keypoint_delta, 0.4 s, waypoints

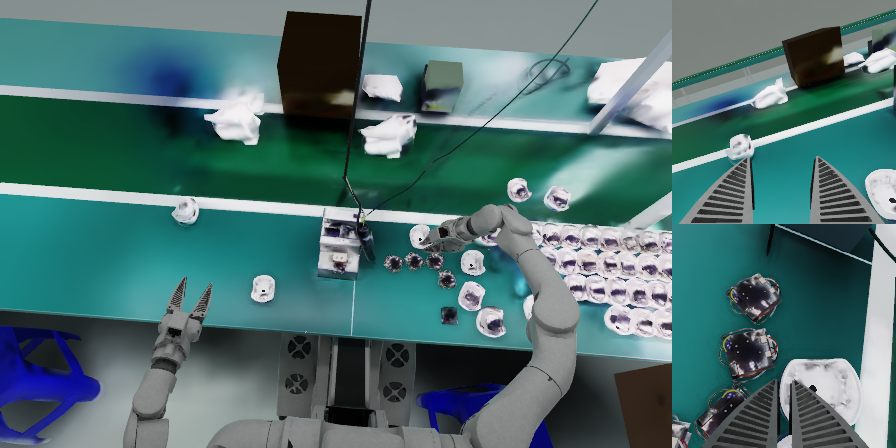R 330 1271 556, -37 92 14, -17 -21 96, 10. L -371 1104 360, 6 35 93, 95 27 -17, 62. Camera 1306, 2 89 45, 100 -2 0

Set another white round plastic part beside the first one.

R501467500498498511502502491 L500500500504502499495499500
